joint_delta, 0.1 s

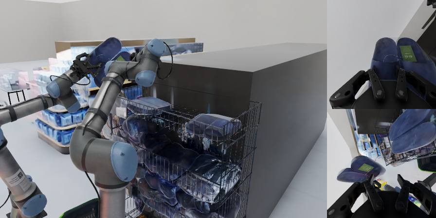R joints -65 -98 -45 -78 134 68, 509 -21 1439, 20 86 -47, -27 -41 -87, 76. L joints -90 -73 -98 18 93 57, 463 196 1502, 90 6 44, 40 -52 -75, 58. Camera -279 -1003 1648, 69 65 -31, 68 -73 0

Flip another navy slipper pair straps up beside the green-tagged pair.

R494493501484496479501 L482508515431531488461
